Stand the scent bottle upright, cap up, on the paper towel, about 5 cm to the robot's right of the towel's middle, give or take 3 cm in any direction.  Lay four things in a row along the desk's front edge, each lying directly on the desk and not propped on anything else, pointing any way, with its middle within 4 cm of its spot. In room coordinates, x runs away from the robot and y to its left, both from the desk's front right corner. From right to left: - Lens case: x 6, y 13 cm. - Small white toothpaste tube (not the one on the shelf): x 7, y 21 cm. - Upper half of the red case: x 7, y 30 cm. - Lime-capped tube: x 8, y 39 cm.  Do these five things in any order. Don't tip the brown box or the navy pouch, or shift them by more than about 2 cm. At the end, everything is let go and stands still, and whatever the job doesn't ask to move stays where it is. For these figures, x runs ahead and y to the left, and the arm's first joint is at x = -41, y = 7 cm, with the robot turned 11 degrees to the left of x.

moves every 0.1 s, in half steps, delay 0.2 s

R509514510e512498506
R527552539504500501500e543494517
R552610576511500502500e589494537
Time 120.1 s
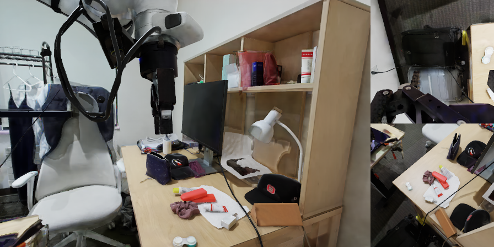C508 R492519333508598480475521594087e374437314

R570676617517504504500e639496559
R576736643520510508500e680508580
R556688608514510509500e650512564
R546708604515514511500e662528570
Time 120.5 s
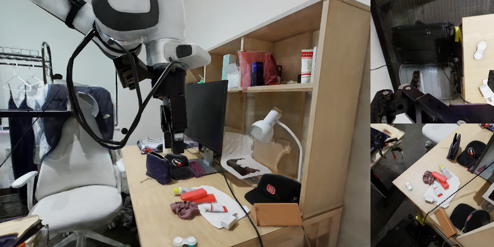C508 R499538346508599487474515595087e384437319

R535714599518518508500e660544570
R525722601520522506500e660558570
R512710588516522507500e647566567
R504662563512520506500e612556550
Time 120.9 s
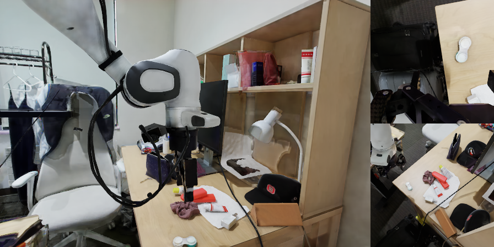C508 R503570360503600495479506598087e406441329

R507592537507514503500e566538530
R516534523504510501500
R518498516504508499500
R518486514503506497500
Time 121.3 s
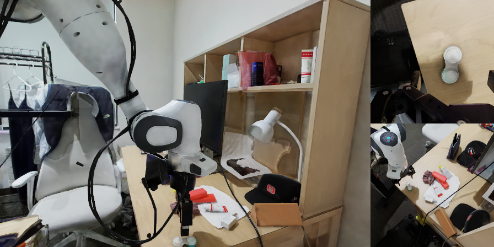C508 R501592366499600498484502599087e420448335

R511488512504506499500
R509490510
R506492509
R503496505
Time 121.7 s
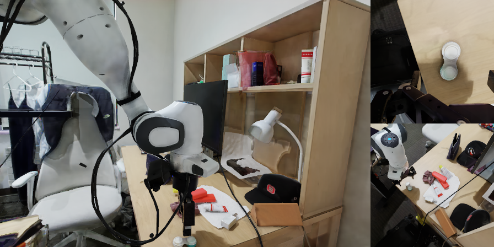C508 R503591368500600499486501599087e421448335

R498498500
hold
R497500497
R497500497
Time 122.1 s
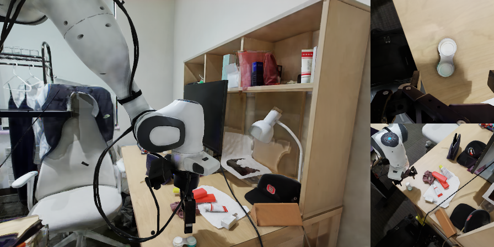C508 R504590369501600500487500599087e421448335

hold
hold
hold
hold
hold
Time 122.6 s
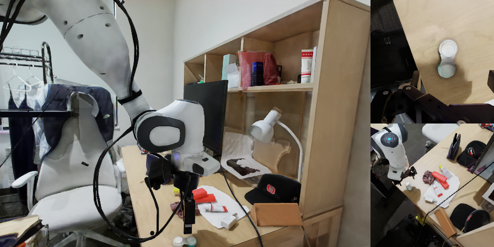C508 R503590368500600500487500599087e421448335

R500504500500498498473
R502508500500498498473
R504524499500502498475
R506538499500504498486
R506560499500506498500
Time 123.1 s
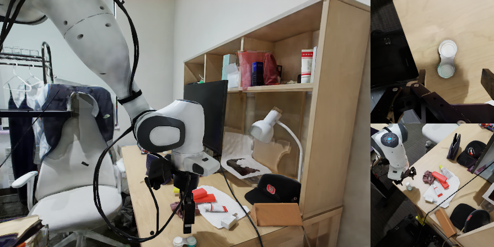C508 R503591368500600500487500599064e422449336

R508576498500506498500
R506580499
R503578497
R506556499
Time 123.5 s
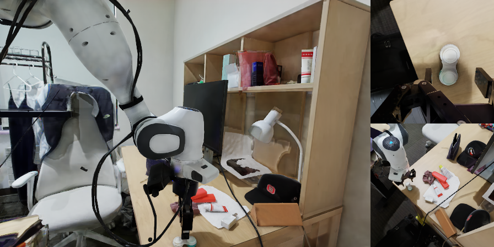C508 R502598368499600499490500599060e425451337

R510534500
R513518501
R513508503
R513508503501500496460
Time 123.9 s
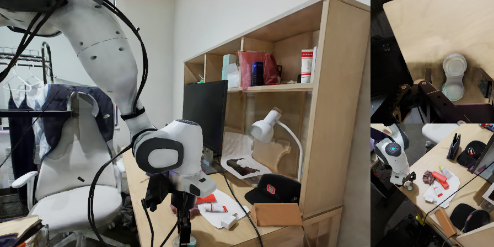C508 R501604367498600499490501599060e429454338

R511508502501500496460
R508510500501500496460
R506510501500500498460
R504506499500500498463
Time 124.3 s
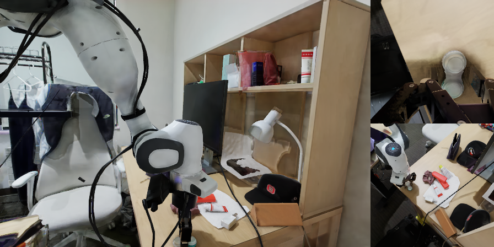C508 R503604368500600500490500599036e429454338

R502504498500500500469
R500492498500500500469
R500478498498500500469
R498456498
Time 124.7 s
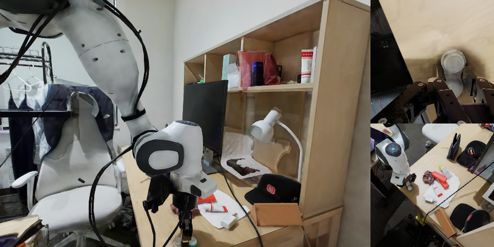C508 R503604368500600500490500600030e429454338

R496436499
R486426501
R476422503
R474438502
R471458498
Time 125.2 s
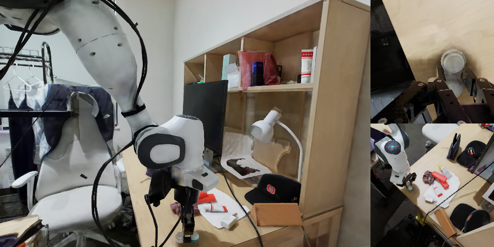C508 R505598369501600500491500600030e427452338

R470474495
R472484492
R473486492
R475484491
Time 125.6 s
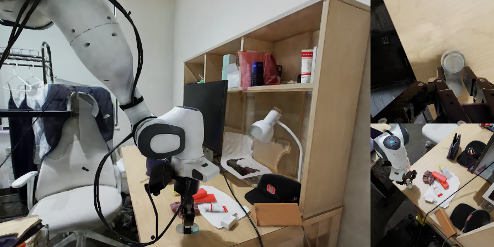C508 R504595370501600501491500600030e424450337

R480484492
R484484493
R492490494
R497496495
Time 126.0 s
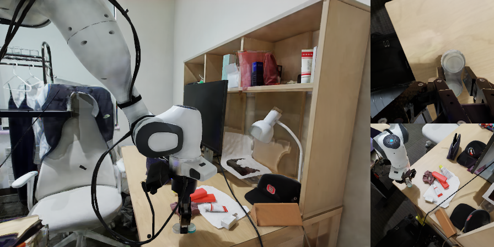C508 R501593369500600500490500600030e422449336

R501502496
R503504497
R504504501
R504504501
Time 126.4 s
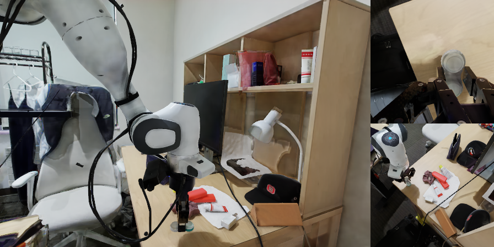C508 R500592369500600499490501600030e421448336

R505504503
R505504503
R505504503
R505504503
R505504503
R487504513
R467504526502502500490
R447504537502504500490
R430504543
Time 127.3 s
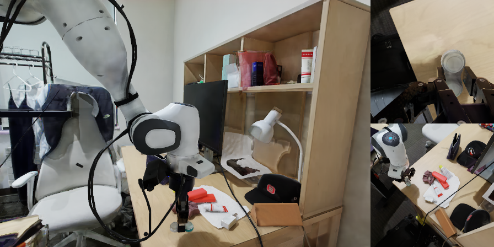C508 R500593370500600499490501600030e420448337

R426508546502504498490
R428510545503504495490
R447504530503504495490
R459512520
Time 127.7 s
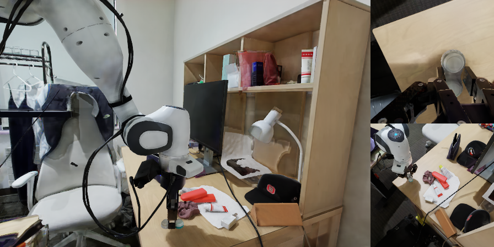C508 R491596377499600498492502600030e419448339

R472518511
R477522507
R479526509
R485526507
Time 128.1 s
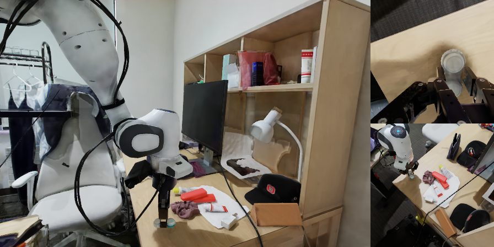C508 R486598379499600498493502600030e418448340

R489526507
R491524504
R492522502
R492522502
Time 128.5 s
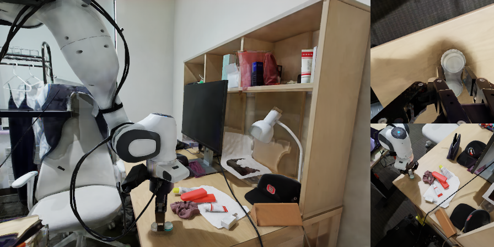C508 R484602379499600498494502600030e419449341

R492518502
R495512503
R495506503
R497504505
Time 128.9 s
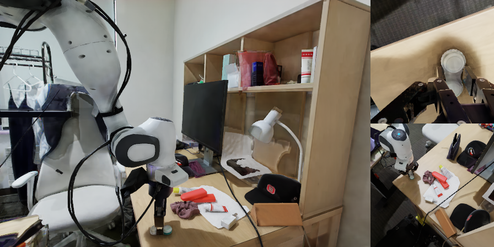C508 R484604379499600498493502600030e421450342

R495504503
R495504503502502498518
R495502503502502500518
R494502501502502500518
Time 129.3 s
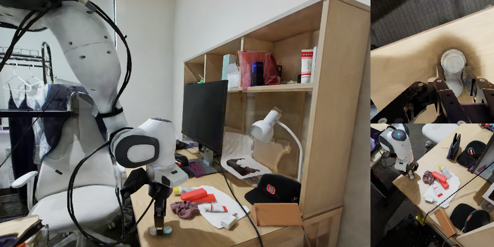C508 R484604379500600499494501600030e421450342

R496502501502500500511
hold
R503498497
R505498497
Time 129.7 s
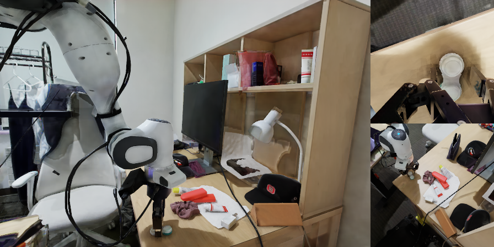C508 R483605380501600499494501600048e421450342

R504498499
hold
R500498502
R500498502
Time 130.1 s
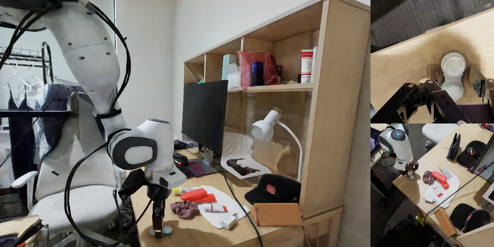C508 R483605379501600500495500600048e421450342

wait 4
R503470503
R503444505
R508428527
R509422547498496502500
R511436567498494502500
R512456581497494505500
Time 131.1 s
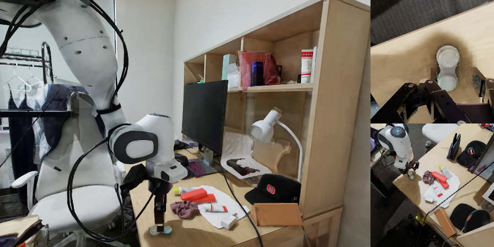C508 R485598382502600501493500600048e418448341

R514478587497494505500
R517492591497496505500
R521504592497496505500
R523512593495496503500
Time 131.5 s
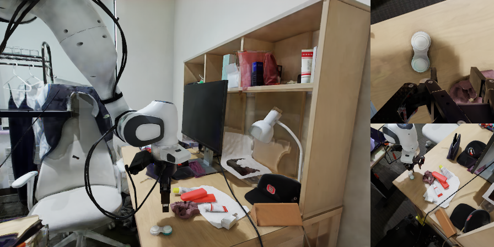C508 R487591394502600502488499599048e416448342

R525516593495496503505
R526516595495496503505
R528514594493496504507
R529514592493496504500
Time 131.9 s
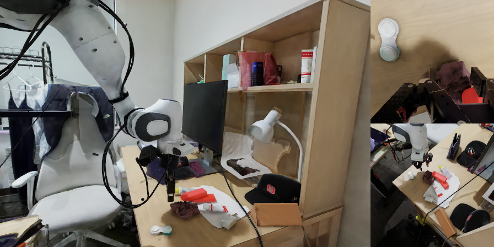C508 R490590408502600503484498599053e419451347

R532514593492496502506
R534514593492496502500
R530514587492496502507
R528514578492498502500
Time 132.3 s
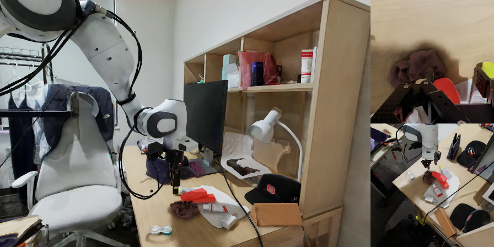C508 R493590421501600503480498598060e423456352

R525514566492498500500
R519514545492500500500
R514512536492500500500
R513512530492500500500
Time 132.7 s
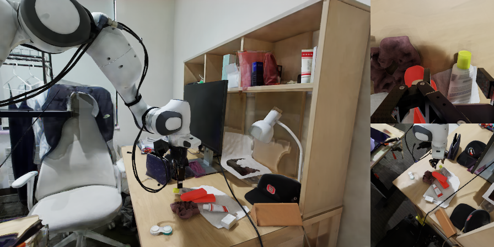C508 R496591431500600503477498597063e427461357

R511510528494502499500
R510508526494502499500
R508510525492502500500
R507508523492502500500
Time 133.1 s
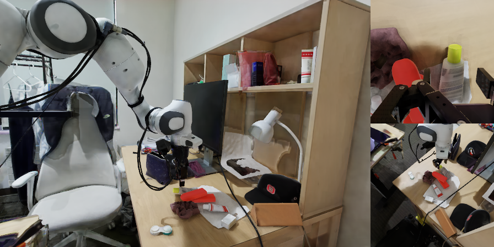C508 R498591435501600503476497597063e428464359

R507510523492502500500
R507510521492502500500
R506510515492502500500
R502510510492502500500
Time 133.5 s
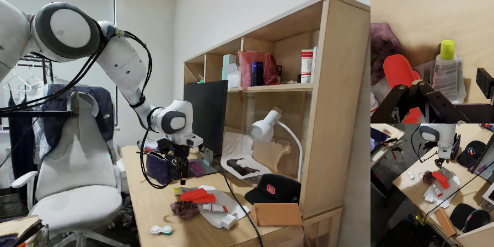C508 R499591438500600503476498597063e429465361

R501508504494502499500
R500508502494502499500
R500508502494502499500
R500508502494502499500
